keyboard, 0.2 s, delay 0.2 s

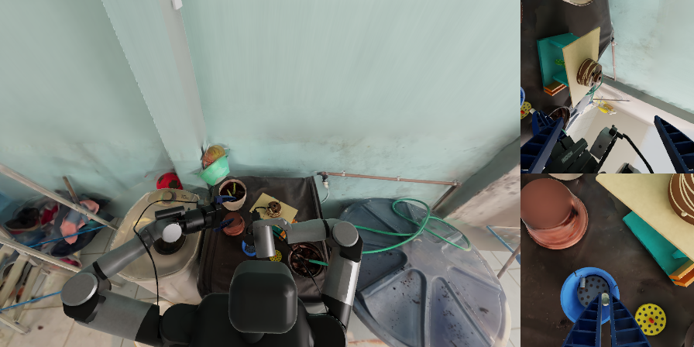R -5 933 424, -10 89 44, 98 1 20, 8. L -109 785 483, 78 36 52, 10 -88 46, 101. Camera 1063, 1 75 66, 100 -1 0

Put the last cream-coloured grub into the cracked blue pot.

R> a9 f20 s10 q4 x8
